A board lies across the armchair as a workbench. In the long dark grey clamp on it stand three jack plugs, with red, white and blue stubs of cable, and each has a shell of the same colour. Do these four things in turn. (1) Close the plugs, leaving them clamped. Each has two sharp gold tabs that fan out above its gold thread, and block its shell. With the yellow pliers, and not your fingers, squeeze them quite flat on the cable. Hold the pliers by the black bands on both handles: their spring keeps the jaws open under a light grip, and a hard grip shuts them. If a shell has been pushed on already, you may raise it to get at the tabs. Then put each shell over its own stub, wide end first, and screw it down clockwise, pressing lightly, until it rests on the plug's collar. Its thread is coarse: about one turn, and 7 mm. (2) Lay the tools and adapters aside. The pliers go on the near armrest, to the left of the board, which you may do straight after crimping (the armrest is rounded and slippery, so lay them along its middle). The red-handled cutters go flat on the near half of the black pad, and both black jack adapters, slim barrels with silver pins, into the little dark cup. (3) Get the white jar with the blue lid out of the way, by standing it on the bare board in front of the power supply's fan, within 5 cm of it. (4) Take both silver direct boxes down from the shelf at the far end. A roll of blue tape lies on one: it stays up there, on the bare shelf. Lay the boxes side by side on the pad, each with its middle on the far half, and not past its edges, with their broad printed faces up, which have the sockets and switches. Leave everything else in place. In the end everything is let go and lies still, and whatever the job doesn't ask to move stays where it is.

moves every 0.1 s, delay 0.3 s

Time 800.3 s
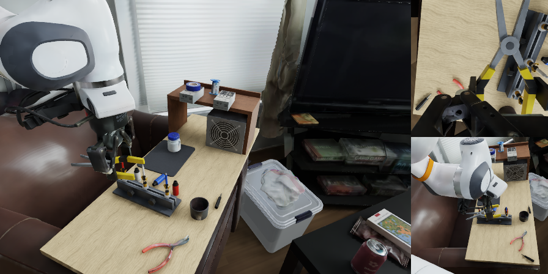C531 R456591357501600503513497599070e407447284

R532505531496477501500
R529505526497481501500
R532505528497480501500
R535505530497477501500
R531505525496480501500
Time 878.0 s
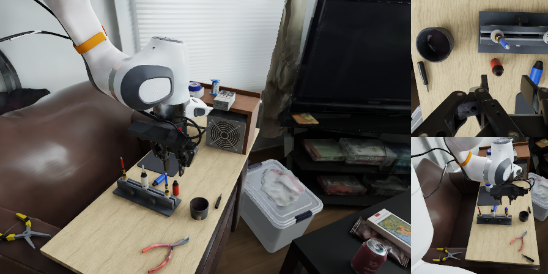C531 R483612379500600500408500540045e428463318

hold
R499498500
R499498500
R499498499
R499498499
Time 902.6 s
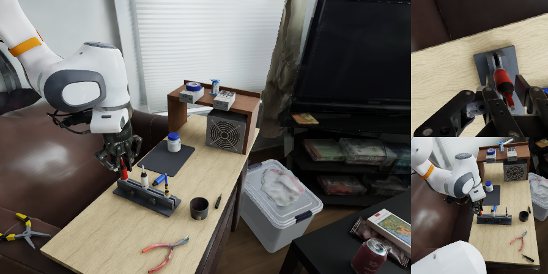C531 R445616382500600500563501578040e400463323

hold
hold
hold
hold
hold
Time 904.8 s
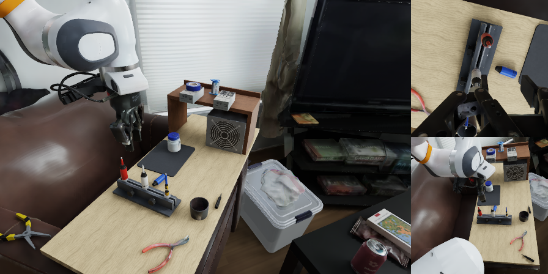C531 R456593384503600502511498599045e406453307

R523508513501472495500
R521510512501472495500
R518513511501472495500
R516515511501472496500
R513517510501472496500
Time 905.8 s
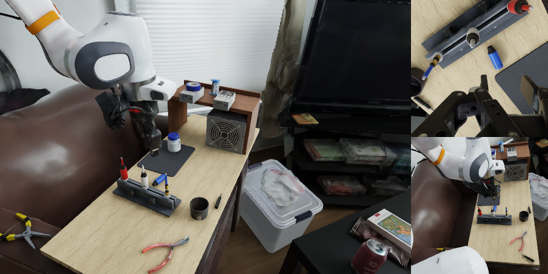C531 R466602388507599508442498581045e410458316

R505523504501479497500
R505521504501486497500
R505517505502491497500
R504514507502494498500
R504512508502495498500
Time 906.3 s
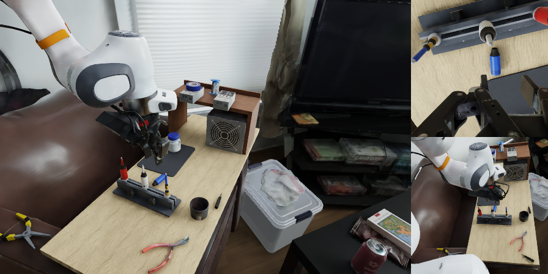C531 R466610388507599510420499560045e414461321

R505510508502496498500
R506510508502497498500
R506510508502497498500
R506508508502498498500
R506505508
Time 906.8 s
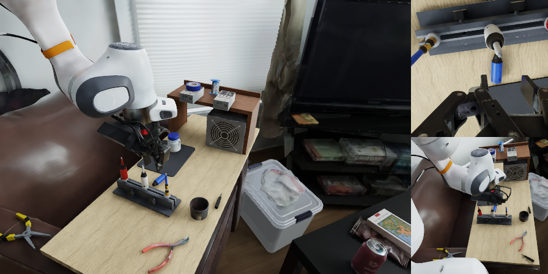C531 R466615388507599511416500554045e416464324

R506503508
R505501508
R505500508
R504500506
R503501504
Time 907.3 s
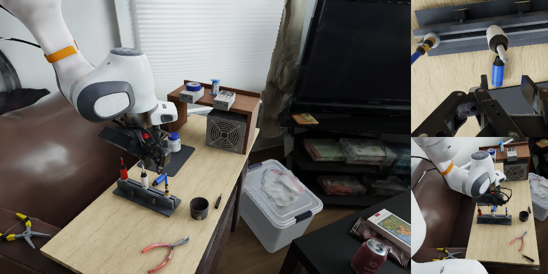C531 R466617388507599511415500553045e417465325

R502501502
hold
hold
hold
hold
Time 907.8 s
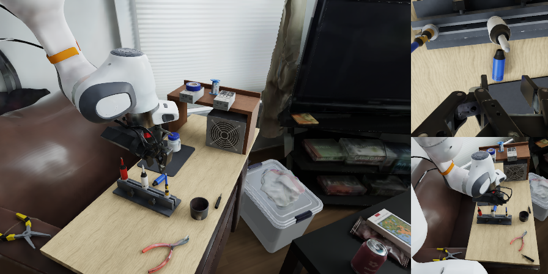C531 R468617390508599513415500553045e418466326

R500511501
R501520502
R502527503
R503523502
R503521503
R503518504
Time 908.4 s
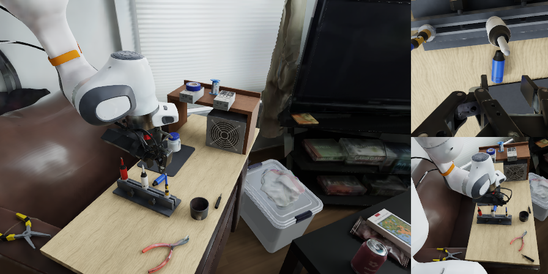C531 R467620390508599513415500553045e420468327

R502515504
R502513504
R502512503
R502511503
R502510503
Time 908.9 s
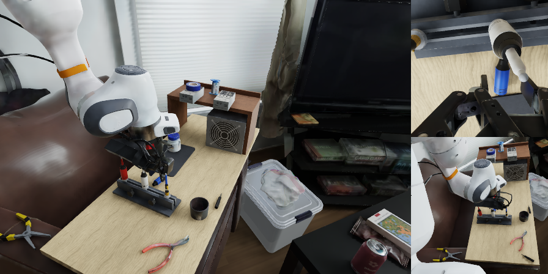C531 R468627391508599512415500553045e423473332

R502510502
R502507502
R502505502
R501502501
hold
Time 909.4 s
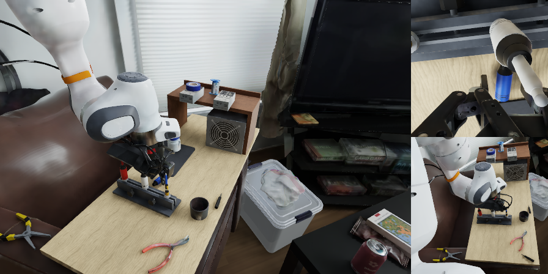C531 R468631391508599512415500553045e424475334

hold
hold
R501500501500500500460
R501500500500500500460
R500500500500500500460
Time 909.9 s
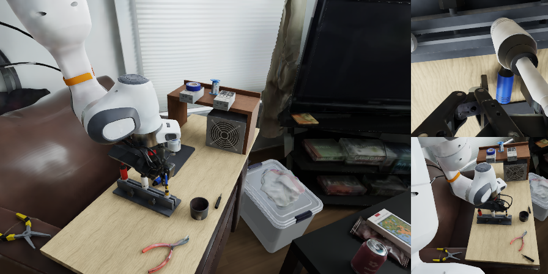C531 R468632391508599512415500553045e425476334

R500500500500500500466
R500500500500500500476
R500500500500500500481
R500500500500500500481
R500500500500500500481
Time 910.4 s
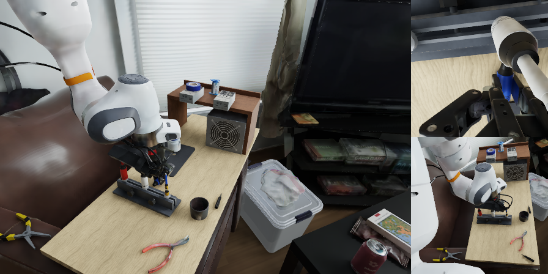C531 R469632392508599513415500553019e424475333

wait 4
R500476500
R500452500
R499429499
R494414496
R488431491498501502490
R486432484498502503490
R488433477497502503490
R491447475493505509490
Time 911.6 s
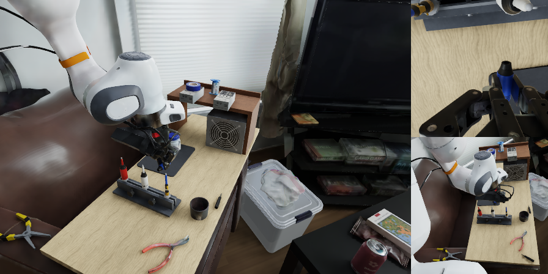C531 R472613396510598515414501552019e419467326

R491460474491509515490
R492475475488512519490
R495485479487513521490
R498491483486514522490
R500494486486515523490
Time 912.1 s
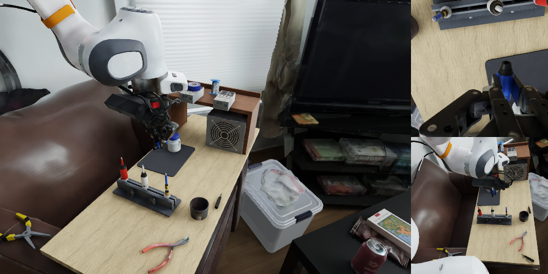C531 R471596390500600509417495556019e416458314

R503497487485515522490
R504499488485515522490
R505500488484515522490
R505500487484515523490
R505500487484515523490
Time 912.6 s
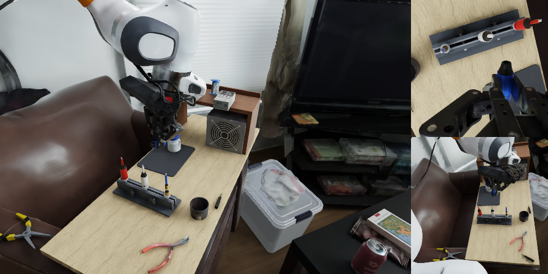C531 R471593385473596498430482569019e421460316

R506499487483515523490
R506498487483514522490
R506497487483514522490
R506497488483514523490
R505496488482514523490
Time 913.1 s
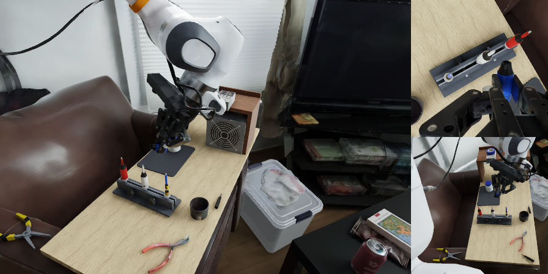C531 R472593380445583491448475582019e432469323

R506496488482514523490
R506495488482513523490
R506494488482513523490
R506493488481512523490
R507493488481512524490
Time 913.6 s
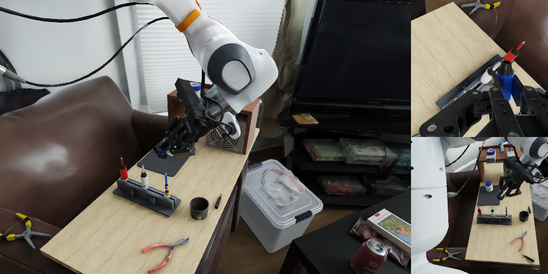C531 R474593375423563492470475592019e444481328

R507493488481512524490
R508493488481512524490
R508493488481511524490
R507495490483508519490
R505498493485505514490
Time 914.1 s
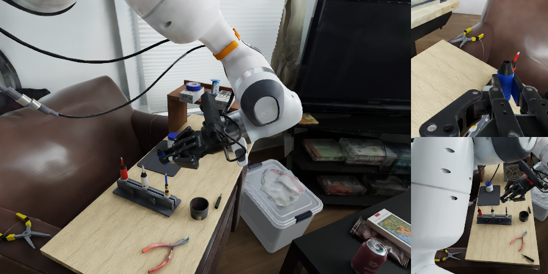C531 R475593370407537498492483598019e457495327

R503499495487502510490
R501498497488501509490
R501498497489500508490
R502497496489500507490
R502495496490500506490
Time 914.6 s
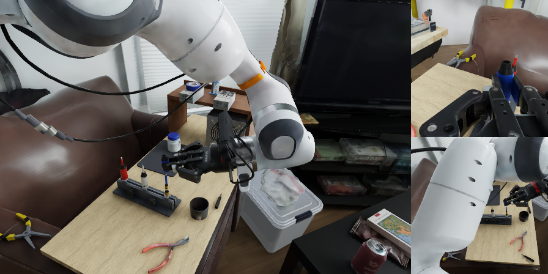C531 R477596368402520505503491600019e465507325

R502494496491499504490
R501492497491499503490
R501490497492498503490
R500490498492498503490
R500490497492499503490
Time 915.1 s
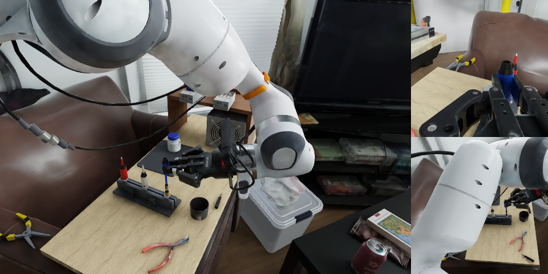C531 R477598367402517506505493600019e467511324

R500493497492499502490
R501496497494499501490
R501498497496499500490
R501500497
R500501497
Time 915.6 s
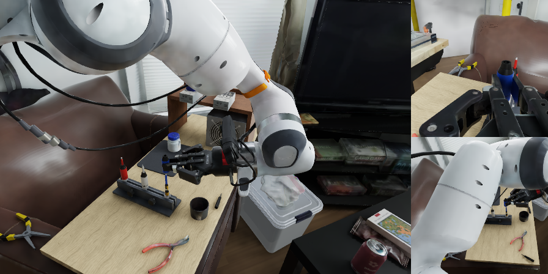C531 R477595367401515505505499600019e467511324

R500501497
R500501497
R500501497
R499500498
hold
hold
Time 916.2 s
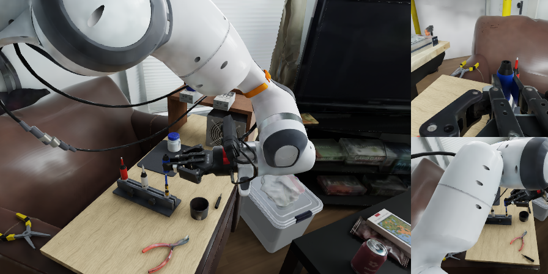C531 R478595367401515504504501600019e467511324

hold
R499500499
hold
R499503499
R499506499
R499506499
R499509500
R499512500
R500512500
R500511501
R501509501
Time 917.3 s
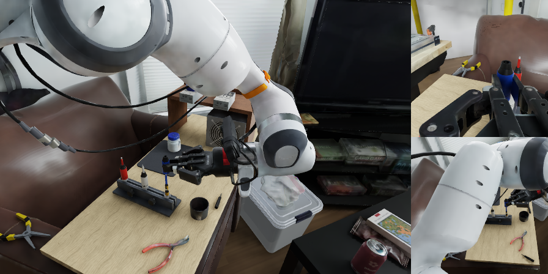C531 R477596366401514503504501600019e467512324

R501508502
R502507502
R502506502
R501506502
R501505501
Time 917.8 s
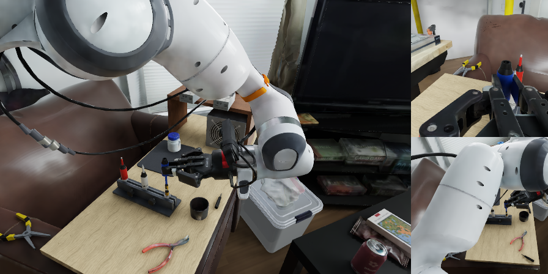C531 R477597366401514503503501600019e468513324

R501504501
R500502501
hold
hold
hold
